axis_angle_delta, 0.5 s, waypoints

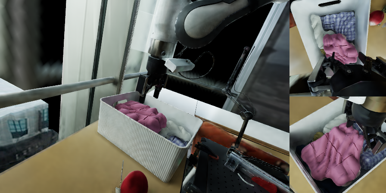R 595 47 216, 0 -9 -100, 18 98 -8, 83. Camera 400 523 405, 39 -86 -33, -84 -48 25

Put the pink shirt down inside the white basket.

position: 5.5 -6.5 -1.1; rotation: 0.67 0.04 0.74 5.8; gripper: 8.4
